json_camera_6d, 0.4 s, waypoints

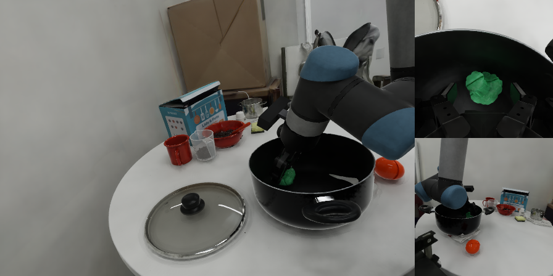R 189 74 601, -1 66 75, 65 -56 51, 76. Camera 405, -21 -89 -40
{"arm": {"position": [0.189, 0.074, 0.601], "rotation": [-0.759, -0.494, 0.425, 0.651, -0.562, 0.510], "gripper": 0.076}}

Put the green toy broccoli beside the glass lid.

{"arm": {"position": [0.188, 0.084, 0.614], "rotation": [-0.758, -0.495, 0.425, 0.652, -0.561, 0.510], "gripper": 0.073}}
